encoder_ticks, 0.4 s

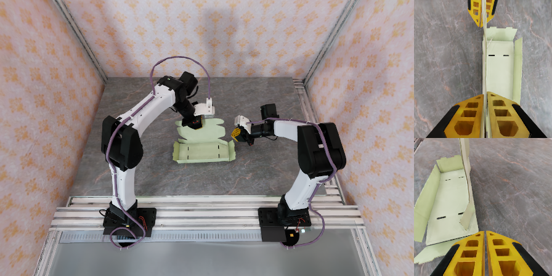R joints 8 105 55 -15 -53 -60, 343 -123 68, 14 83 -54, 99 -17 -1, 0. L joints -26 118 108 -70 27 57, 342 28 153, -8 -47 -88, -100 0 9, 2. Camera -111 2 851, 49 0 -87, 0 -100 0
2138,3241,2671,1874,1441,1362,0,1753,3386,3273,1256,2355,2702,2

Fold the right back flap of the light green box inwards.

2218,3214,2572,2085,1484,1473,0,1753,3386,3273,1256,2355,2702,0
